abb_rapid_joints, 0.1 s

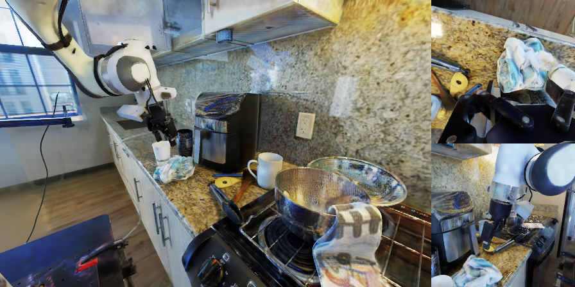R joints 12 -4 21 -144 -6 153 25, 439 276 169, 24 7 -97, -22 98 1, 86. Camera 207 -332 386, 58 74 -33, 79 -62 0
MoveAbsJ [11.9,-4.3,21.1,-143.9,-6.2,152.5,24.9], vmax, fine, tool0;
g_MoveTo 85.6;

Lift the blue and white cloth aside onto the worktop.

MoveAbsJ [11.2,1.7,21.3,-141.2,-14.1,155.2,31.5], vmax, fine, tool0;
